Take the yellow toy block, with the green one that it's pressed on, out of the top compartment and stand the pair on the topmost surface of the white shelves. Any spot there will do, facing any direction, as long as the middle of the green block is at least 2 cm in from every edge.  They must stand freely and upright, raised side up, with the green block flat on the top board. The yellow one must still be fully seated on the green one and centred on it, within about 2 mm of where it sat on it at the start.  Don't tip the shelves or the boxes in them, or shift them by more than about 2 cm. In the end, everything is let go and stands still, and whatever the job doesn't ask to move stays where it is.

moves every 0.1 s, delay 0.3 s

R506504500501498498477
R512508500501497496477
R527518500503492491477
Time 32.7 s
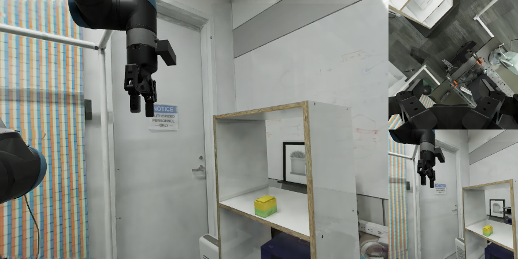C498 R470484374498600499488498401085

R539528500504489488490
R555540501505484483492
R567548501507481479500
R574554503507478476500
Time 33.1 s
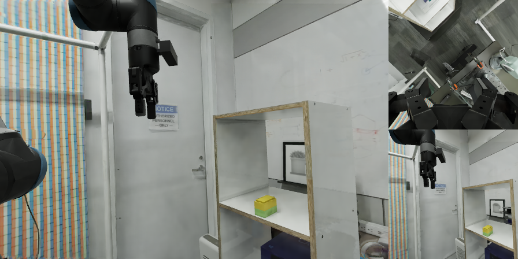C498 R473485374502600500491500400066

R579558504508477474500
R580560505508476473500
R580561506508475473500
R579562509508475473500
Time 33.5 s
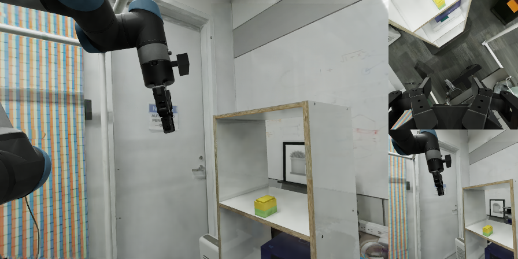C498 R488495374519598507507505400062

R578563511508475473500
R576564514508475472500
R574565517508475472500
R567561519508477474500
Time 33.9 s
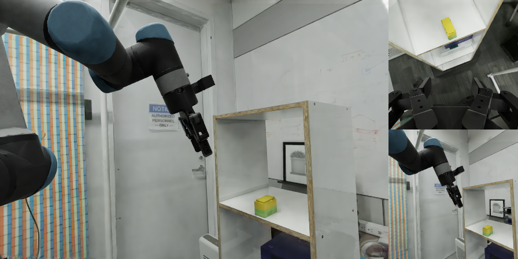C498 R509509376538591519529508405062

R559558521507479476500
R547550520506482480500
R538542519505485484500
R527532515503490489500
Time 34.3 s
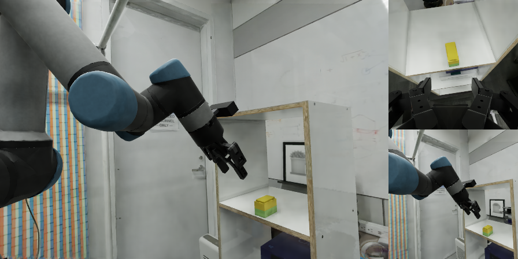C498 R528524380552578534549505413062

R519523512502494493500
R511515507501497497500
R506510505
R502506503
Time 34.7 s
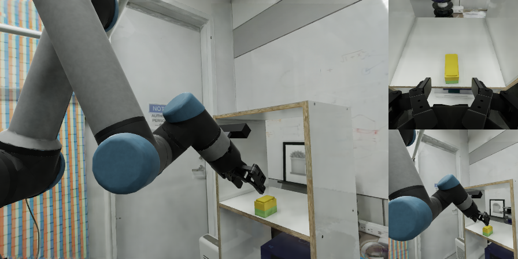C498 R538534384558568544560500420062

R500504502
R499502502
R499502502
R499501501
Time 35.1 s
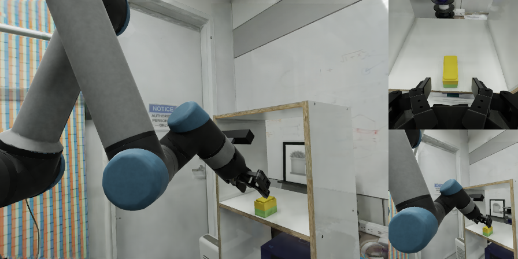C498 R541537386559567546562500421062

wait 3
R503505503
R507509507
R514516513
R521523518
R524525519
R524526519
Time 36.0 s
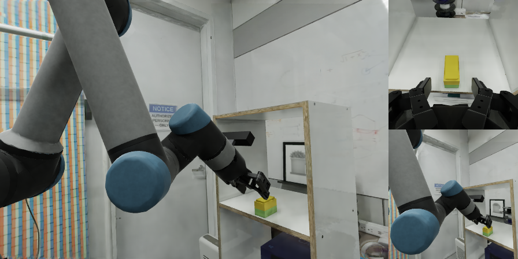C498 R541538387558567546562500422062

R522523517
R519521515
R516517512
R513514509
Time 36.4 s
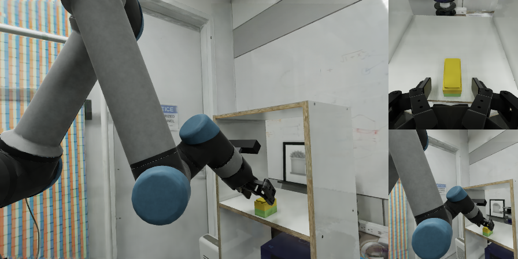C498 R546544391558567546562500422062

R510510507
R508508505
R506505503
R504503502
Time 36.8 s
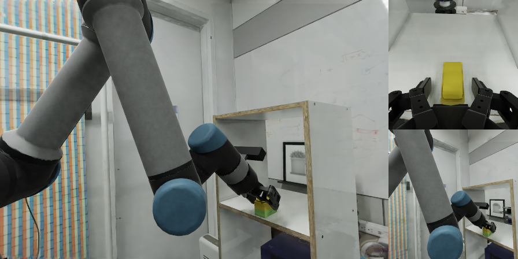C498 R550548394558567546562500422062

R503502501500501499460
R502501500500501499460
R502501500500500499460
hold
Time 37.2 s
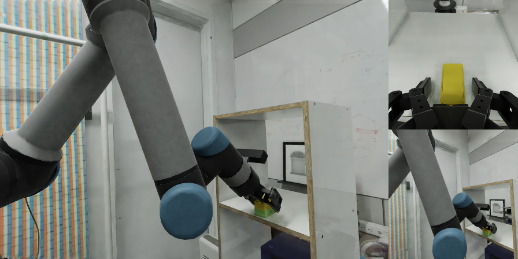C498 R551550396558567546562500422062

R501500499500500500460
R501500499500500500468
R500500499500500500470
R500500499500500500470
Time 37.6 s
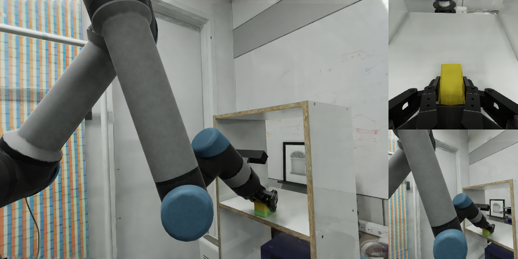C498 R552550396558567546562500422031

R499496498500500500470
R498493498
R495482496
R492472494
R487456490
R482443486
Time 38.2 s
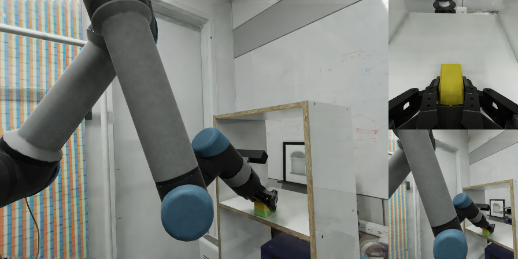C498 R552550396558567546562500422030

R476429482
R471418479
R468411477
R465407475
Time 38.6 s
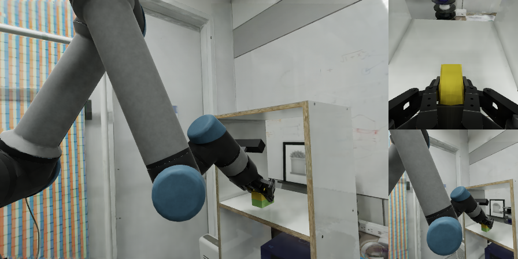C498 R549541394558567546562500422030

R464406475
R463405474
R462405474
R462405474
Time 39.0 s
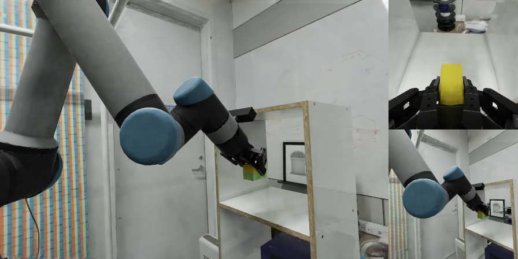C498 R543520388558567546562500422030

R463404475
R465403477
R482404489
R498406501
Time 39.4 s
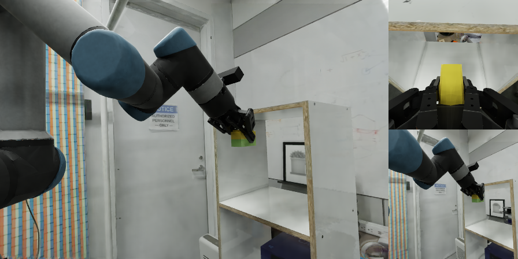C498 R534498382558567546562500422030

R524424520
R545441536
R557463545
R564479550
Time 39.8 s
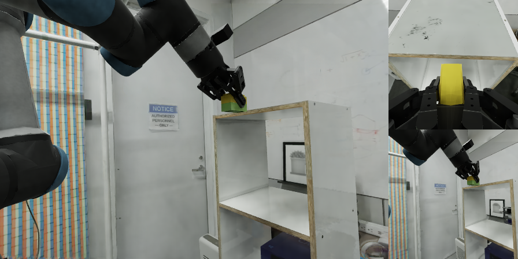C498 R530475379558567546562500422030

R561496548
R557506545
R545517536
R534524528
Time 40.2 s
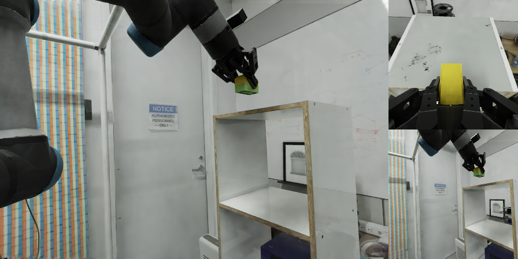C498 R542464388558567546562500422030

R522523518
R513521511
R507514506
R503508504
